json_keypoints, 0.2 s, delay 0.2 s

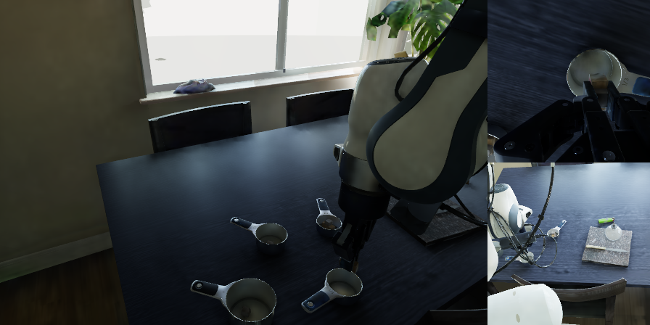R 456 154 80, 0 2 -100, -32 95 2, 14. Camera 186 513 483, 79 -42 -45, -47 -88 0
{"arm": {"points": [455.9, 151.8, 200.3, 461.2, 137.7, 80.0, 450.0, 170.3, 80.7]}}

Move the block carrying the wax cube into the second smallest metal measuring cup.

{"arm": {"points": [455.0, 157.5, 196.0, 458.5, 148.3, 76.0, 451.9, 167.2, 76.1]}}
